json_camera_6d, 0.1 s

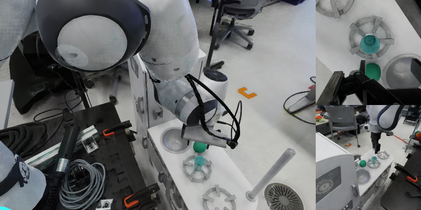R 161 160 797, -1 71 70, -97 -17 17, 72. Camera 874, 0 -69 -72
{"arm": {"position": [0.161, 0.160, 0.797], "rotation": [-0.239, 0.679, -0.694, -0.971, -0.173, 0.166], "gripper": 0.072}}

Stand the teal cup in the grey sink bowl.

{"arm": {"position": [0.186, 0.190, 0.818], "rotation": [-0.307, 0.689, -0.657, -0.952, -0.225, 0.209], "gripper": 0.072}}
